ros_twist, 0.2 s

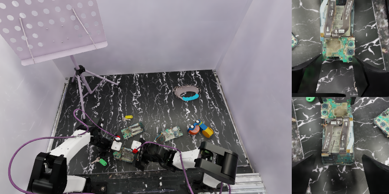R 153 54 40, 26 85 -45, 96 -29 1, 90. L 184 167 47, -18 -65 -74, -96 27 0, 60. Camera -93 -18 974, 56 0 -83, -4 -100 -3

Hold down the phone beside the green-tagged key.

right_twist: {linear: {x: -0.003, y: -0.004, z: -0.017}, angular: {x: -0.03, y: 0.03, z: 0.00}}
right_gripper: {position: 0.090}
left_twist: {linear: {x: -0.006, y: -0.001, z: -0.015}, angular: {x: 0.00, y: 0.00, z: 0.00}}
left_gripper: {position: 0.055}
